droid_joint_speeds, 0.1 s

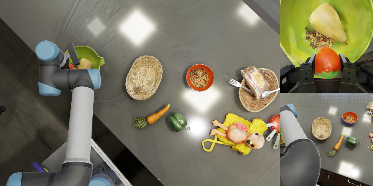R joints -135 -78 99 -111 -90 70, 296 486 130, 0 0 -100, -42 -91 0, 36. Camera 333 63 1367, 9 8 -99, 69 -72 0

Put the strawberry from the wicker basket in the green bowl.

[0.00, 0.08, 0.06, -0.15, 0.00, 0.14, 1.00]
